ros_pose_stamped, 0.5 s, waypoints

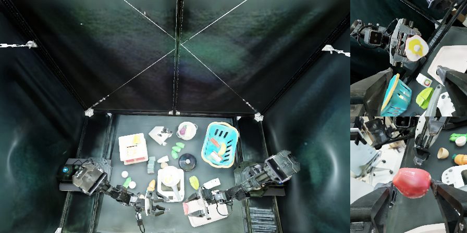R -172 -73 168, -26 94 -23, 93 18 -32, 54. L -159 23 159, -13 -99 10, -55 -2 -84, 68. Camera -204 12 1250, 45 -1 -89, 2 -100 2
right_pose: {position: {x: -0.1718, y: -0.0733, z: 0.1676}, orientation: {x: -0.573, y: -0.537, z: -0.288, w: 0.548}}
right_gripper: {position: 0.0537}
left_pose: {position: {x: -0.1592, y: 0.0235, z: 0.1591}, orientation: {x: 0.146, y: -0.653, z: 0.697, w: 0.257}}
left_gripper: {position: 0.0677}

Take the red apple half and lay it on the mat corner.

right_pose: {position: {x: -0.1705, y: -0.0492, z: 0.1765}, orientation: {x: -0.555, y: -0.521, z: -0.329, w: 0.559}}
right_gripper: {position: 0.0398}
left_pose: {position: {x: -0.1688, y: 0.0184, z: 0.1624}, orientation: {x: 0.130, y: -0.640, z: 0.716, w: 0.246}}
